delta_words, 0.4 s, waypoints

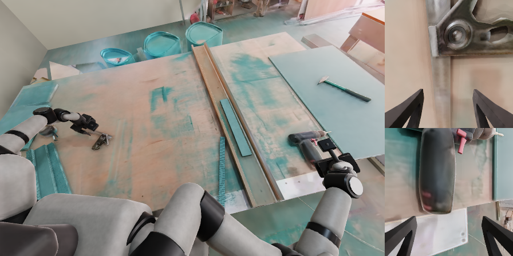R 522 648 204, 35 81 47, 88 -45 13, 72. L -665 687 450, 1 100 -1, -37 0 -93, 53. Camera 733, -7 84 53, 100 9 0

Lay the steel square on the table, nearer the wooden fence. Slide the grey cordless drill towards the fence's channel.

R right 0 open 2 L right 3 down 1 away 8 tipaway 0 open 2
